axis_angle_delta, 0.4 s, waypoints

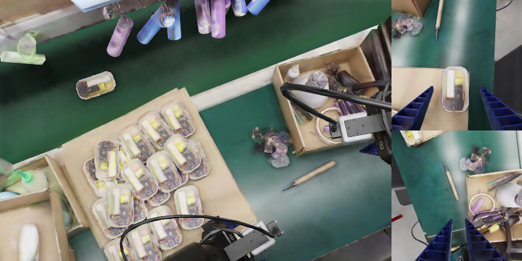R 227 -211 156, 5 20 -98, 97 -23 0, 23. L 145 35 55, 11 -64 -76, -99 -17 0, 79. Camera 146 146 879, 29 -12 -95, -38 -93 0

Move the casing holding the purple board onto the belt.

right position: 0.0 0.0 0.0; rotation: -0.22 -0.65 0.73 0.1; gripper: 2.3
left position: 0.2 -0.1 -1.3; rotation: 0.00 1.00 -0.01 0.5; gripper: 7.4
